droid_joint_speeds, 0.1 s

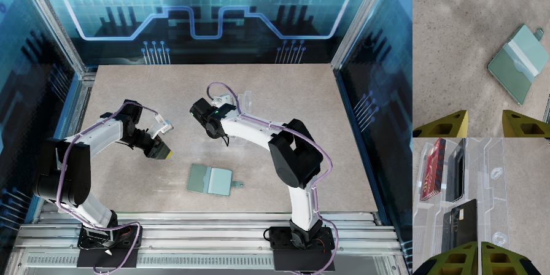R joints 43 114 85 -48 49 30, 386 -112 119, 62 -45 -64, -6 -85 53, 2. L joints -11 93 55 -40 43 32, 271 134 92, 0 -69 -73, -75 -48 46, 29. Camera -169 -12 933, 51 1 -86, 1 -100 -1

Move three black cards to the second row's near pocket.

[0.00, 0.03, -0.06, 0.10, 0.00, -0.01, 1.00, 0.00, 0.00, 0.00, 0.00, 0.00, 0.00, 0.70]
